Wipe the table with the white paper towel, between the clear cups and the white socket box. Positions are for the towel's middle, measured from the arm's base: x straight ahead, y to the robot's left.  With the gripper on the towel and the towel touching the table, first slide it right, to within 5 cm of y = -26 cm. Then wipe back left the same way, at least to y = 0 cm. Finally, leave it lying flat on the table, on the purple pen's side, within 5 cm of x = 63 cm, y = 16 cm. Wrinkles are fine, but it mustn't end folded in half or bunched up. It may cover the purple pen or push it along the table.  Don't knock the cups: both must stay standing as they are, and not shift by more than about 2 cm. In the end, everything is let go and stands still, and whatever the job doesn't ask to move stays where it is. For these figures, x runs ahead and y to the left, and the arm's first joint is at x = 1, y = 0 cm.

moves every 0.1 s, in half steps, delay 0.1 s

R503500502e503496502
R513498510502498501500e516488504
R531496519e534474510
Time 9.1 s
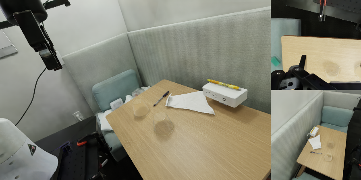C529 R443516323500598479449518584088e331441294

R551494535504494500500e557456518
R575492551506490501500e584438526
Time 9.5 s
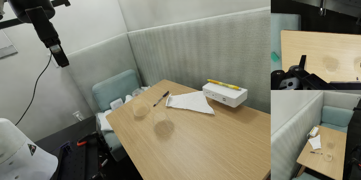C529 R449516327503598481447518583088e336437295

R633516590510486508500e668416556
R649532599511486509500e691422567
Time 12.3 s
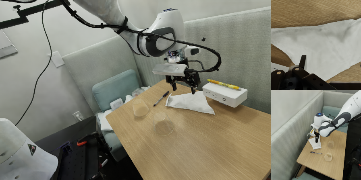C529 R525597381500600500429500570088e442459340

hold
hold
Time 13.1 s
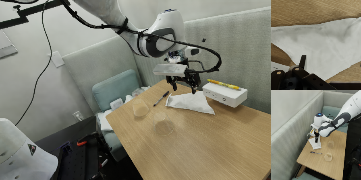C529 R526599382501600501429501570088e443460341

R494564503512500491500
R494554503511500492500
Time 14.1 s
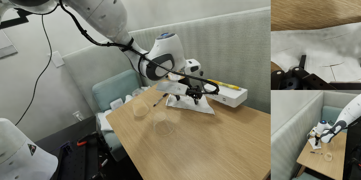C529 R527614383511599509429502570088e448468341

R487522502507500499500
R486520501
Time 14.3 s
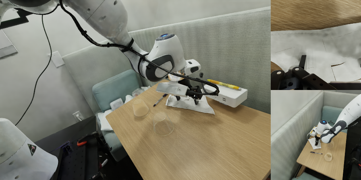C529 R528614383512599510429502570089e448469340

R486520501
R486520501
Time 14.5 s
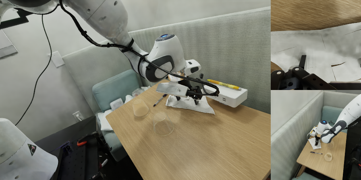C529 R528614383512599510429502570089e448469340

R486520501
R486520501
R484520500
R484520500
R484520500
R484520500
R484520500
R484520500
R484520500
R484520500
R473518478503514502500
R462514456503528502500
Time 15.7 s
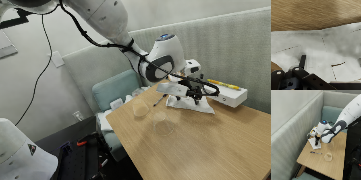C529 R528614383513599511429501571089e448469340

R455514434503540502500
R446514413501548503500
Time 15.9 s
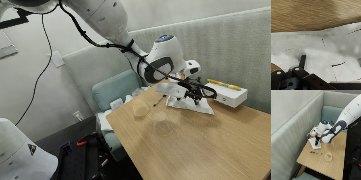C529 R528614382515598512433501575089e448468340

R444516398499552506500
R441516392496554507500
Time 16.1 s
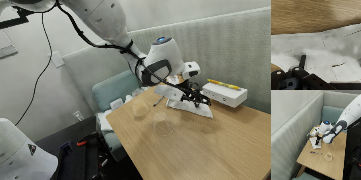C529 R527614378517598512442500581089e448467339

R452516389495554509500
R461516389497556510500
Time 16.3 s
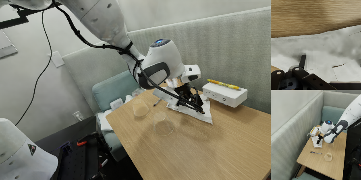C529 R527614372519598510453500588089e447465339

R474516387498550508500
R483516383498546508500
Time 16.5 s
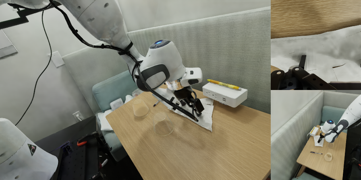C529 R527614365519598507464500593089e446464339

R484516393499538506500
R485516391499530506500
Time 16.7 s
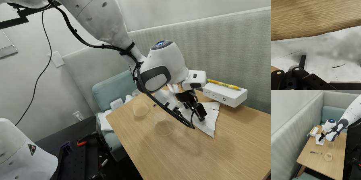C529 R528614358519598505474500596089e447464338

R486516389501526507500
R485514391501522507500
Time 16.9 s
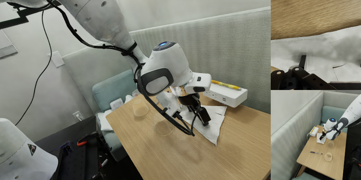C529 R529614352520598504480500598089e447464336

R485516387501520507500
R482516387501518507500
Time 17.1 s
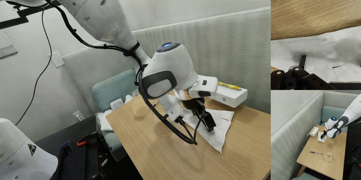C529 R531614344520598502485501599089e448464333

R480516395501516507500
R478514396501514507500
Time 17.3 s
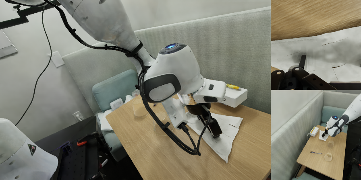C529 R532614337520598501490501599089e449464330

R476514395502512505500
R474514399502512505500
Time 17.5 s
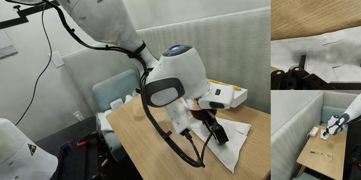C529 R533614330520598500493501600089e450464326

R470514397503512506500
R468514400503512506500
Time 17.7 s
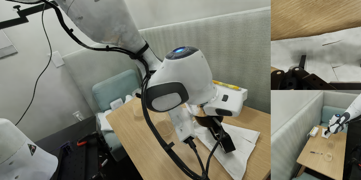C529 R534614322520598500496501600089e451464323

R466514408503512506500
R467514431503510506500
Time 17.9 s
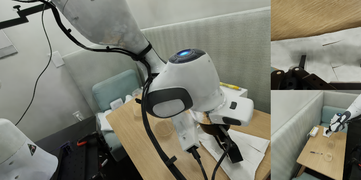C529 R534614315520598499499501600089e451464319

R465514444503508506500
R463514455503506506500
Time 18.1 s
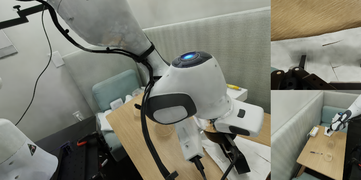C529 R534614309520598498502501600089e451464316

R463514459503506506500
R464514462503504506500
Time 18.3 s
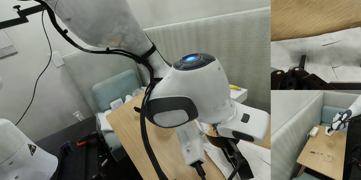C529 R534614306520598498504501600089e452464315

R465514464503504506500
R465514469503504506500
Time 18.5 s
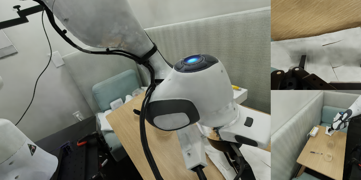C529 R534614305520598498504501600089e452464314

R465514472503504506500
R464514473503504506500
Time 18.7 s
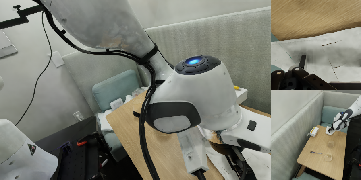C529 R534614302520598498506501600089e452464313

R466514474503502506500
R464514478503502506500
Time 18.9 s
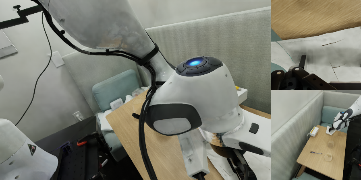C529 R533614300519598498507501600089e452464312

R466514483503502506500
R467514489503502506500
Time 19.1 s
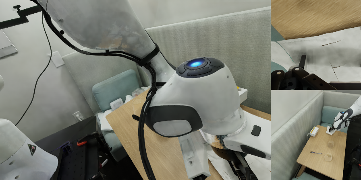C529 R533614299519598497507501600089e452464311

R467514493503500506500
R466514495503500506500
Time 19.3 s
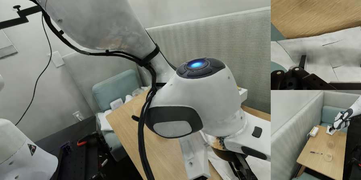C529 R533614299519598497507501600089e452464311

R466514495503500506500
R468512496
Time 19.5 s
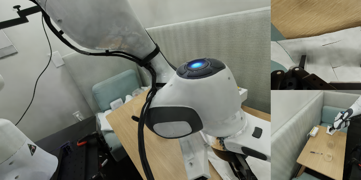C529 R533614299519598498507501600089e452464311

R468512496
R468512496
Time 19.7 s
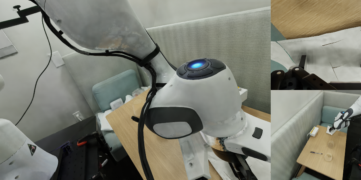C529 R533614298519598498507501600089e452464310

R468512496
R468512496
R468512496
R468512496
R468512496
R470512497
R468512528502496505500
R468512558502492505500
R468512562502492505500
R467512589502488505500
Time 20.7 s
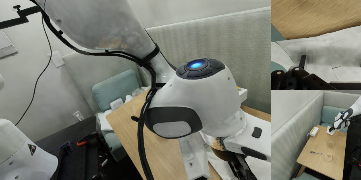C529 R533614299519598498506501600089e452464311

R468512608502486505500
R467514621502486505500
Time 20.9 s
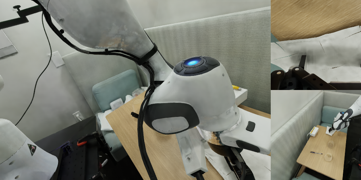C529 R533614304519598499504501600089e451463313

R468514599502490505500
R468514599502492505500
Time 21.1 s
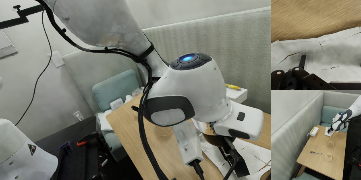C529 R532614311519598499499501600089e451463316

R465514600502492505500
R464514610502490505500
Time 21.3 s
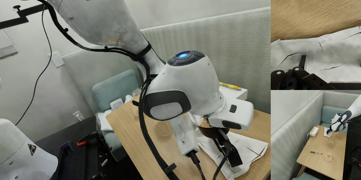C529 R532614316519598500496501600089e451463319

R465514592502494505500
R463514596502494505500
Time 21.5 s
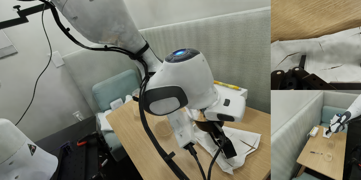C529 R532614322519598501494501600089e450463322

R461514599500492504500
R458514609500490504500
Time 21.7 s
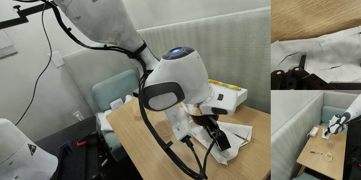C529 R531614328519598501491500600089e450463324

R459514590500494504500
R456514592500492504500
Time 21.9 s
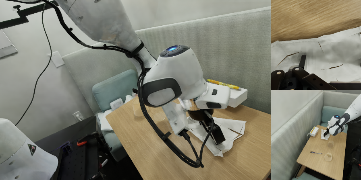C529 R530614334519598502488500599089e449463328

R456514592500492504500
R453514602500490504500
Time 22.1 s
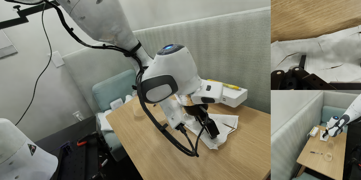C529 R529614340519598502486501599089e448463331

R456514583500494504500
R451516587500492504500
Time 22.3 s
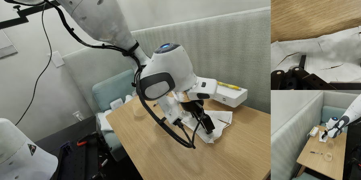C529 R528614346519598503483500599089e447463333

R449516588500492504500
R446516598500490504500
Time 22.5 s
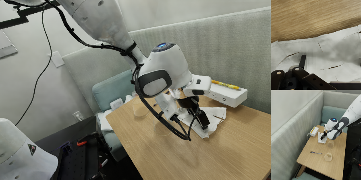C529 R526614351519598503481500598089e446463336

R452516578500492504500
R447516583500492504500
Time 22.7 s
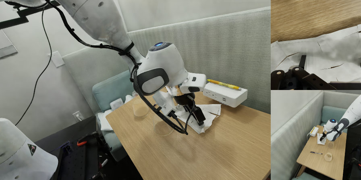C529 R525614357519598504478500598089e445463339

R446516585498492503500
R444516597498490503500
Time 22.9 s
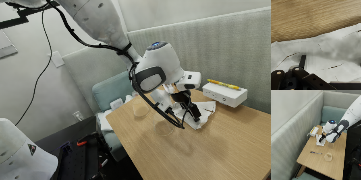C529 R523614362518598505476500597089e444463341

R450516578498492503500
R457516581498492503500
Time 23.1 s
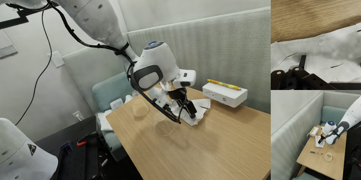C529 R520614368518598505473500596089e443463344

R465516584498492503500
R471516594498490503500
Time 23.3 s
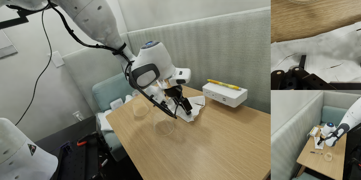C529 R518614374518598506471500596089e441463347

R478516577498494503500
R482516582498494503500
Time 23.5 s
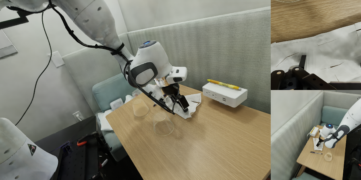C529 R517614379518598506468500595089e440463349

R484516587497492505500
R485516585497492505500
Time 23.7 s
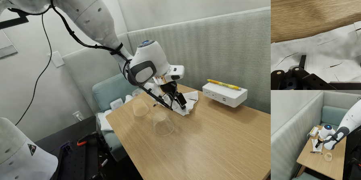C529 R516614384518598507467500594089e439464352

R480516590498492503500
R476518585496492503500
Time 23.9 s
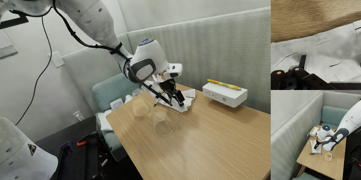C529 R515614390517598507464499593089e438465354

R474518572496494503500
R472518562496496503500
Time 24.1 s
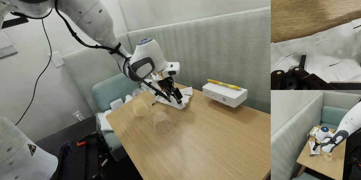C529 R514614396517598508462499592089e437466356

R476484544
R481452526
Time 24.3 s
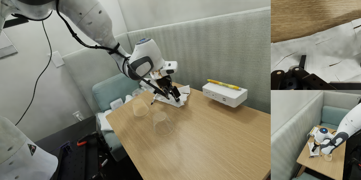C529 R513614400517598508460499592089e436466358

R483414514
R485376503
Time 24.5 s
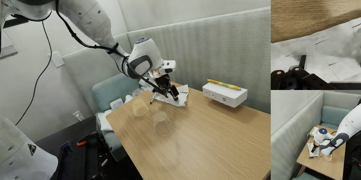C529 R512613401517598508460500592089e435466359

R477356492
R464350482
